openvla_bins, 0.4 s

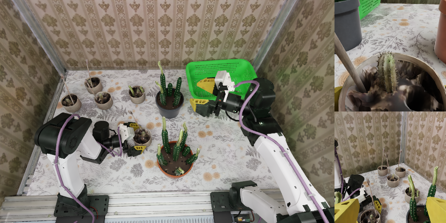R 97 -61 609, -91 -31 26, 40 -77 50, 69. L -119 120 863, 93 -10 36, 28 81 -51, 93. Camera 840, 2 -54 -84

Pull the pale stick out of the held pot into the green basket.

128 128 128 128 128 128 191 128 129 128 127 128 128 182
